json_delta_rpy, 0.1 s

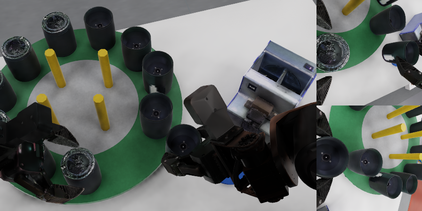R 440 -89 112, 56 31 -77, 49 -87 1, 69. L 430 108 91, 1 -64 -77, -100 -2 0, 87. Camera 122 13 838, 49 -9 -87, -17 -98 0

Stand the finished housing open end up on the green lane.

{"right": {"position": {"x": 2.6, "y": 9.2, "z": -0.9}, "rotation": {"roll": -0.3, "pitch": -0.1, "yaw": -0.3}, "grip": 0.48}}
